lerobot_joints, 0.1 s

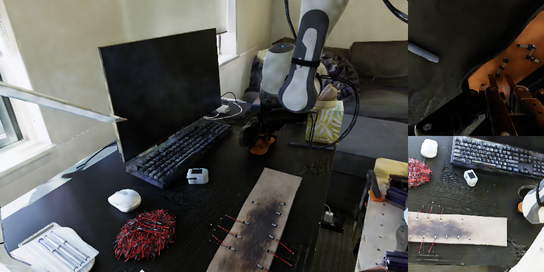R joints -16 31 -15 -135 -30 181 50, 481 -275 35, 17 -23 -96, 73 68 -4, 14. Camera 158 611 497, 50 -75 -44, -84 -54 -5
{"j1.pos": -16.5, "j2.pos": 31.3, "j3.pos": -15.1, "j4.pos": -134.6, "j5.pos": -30.2, "j6.pos": 181.2, "j7.pos": 49.9, "grip.pos": 16}

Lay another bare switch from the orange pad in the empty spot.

{"j1.pos": -16.3, "j2.pos": 32.2, "j3.pos": -15.4, "j4.pos": -134.5, "j5.pos": -30.2, "j6.pos": 181.9, "j7.pos": 50.0, "grip.pos": 16}
